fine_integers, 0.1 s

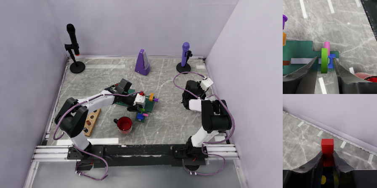R 370 -434 127, 49 -86 -16, -87 -50 1, 19. L 233 -15 122, -22 -83 -50, -97 26 0, 29. Camera -165 17 978, 51 -4 -86, -2 -100 3
36981,-43395,12688,17292,-9945,14641,1898,23285,-1516,12216,13424,-17417,7648,2943

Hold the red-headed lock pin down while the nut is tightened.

37102,-43265,12415,17326,-9947,14613,4024,23284,-1516,12216,13424,-17417,7647,3043
